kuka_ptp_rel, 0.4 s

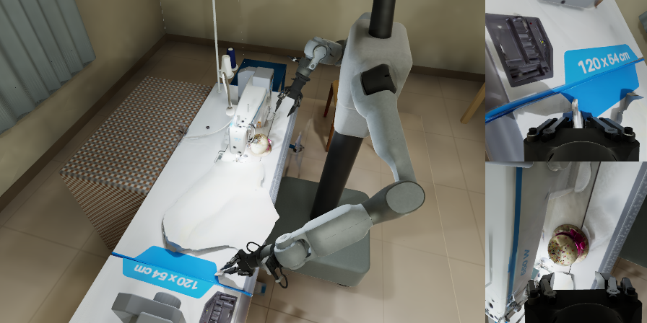R joints -46 46 -8 143 136 47 83, 297 -30 189, 33 41 -85, -86 -23 -45, 66. L joints 98 -38 -55 -73 -111 23 -3, 359 686 19, 74 15 -66, 66 -39 64, 14. Camera 171 1116 1068, 18 -66 -73, -96 -27 0

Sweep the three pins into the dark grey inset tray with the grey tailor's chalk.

R: GRIP(66.3)
L: PTP_REL {A1 10.41, A2 -0.02, A3 -7.30, A4 -6.80, A5 -3.96, A6 -0.78, A7 -1.32}
L: GRIP(22.8)
